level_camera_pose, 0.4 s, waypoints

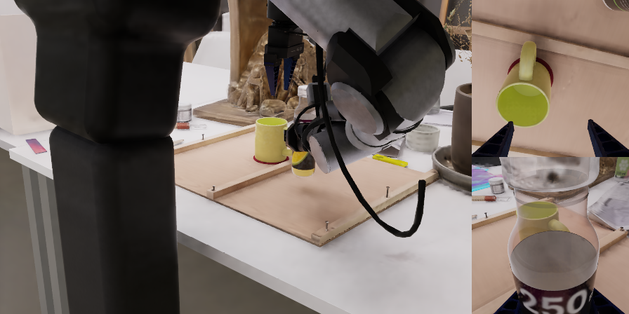R 146 344 1103, -16 21 96, 99 0 17, 49. L 104 272 1236, 0 100 0, -51 0 -86, 66. Camera 466, 0 33 94, 100 -1 0
R537586526484521596599500517049 L526568559500600500449500414066

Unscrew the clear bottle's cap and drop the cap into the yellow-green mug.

R537586526484521596599500517007 L534551536500600500446500416065
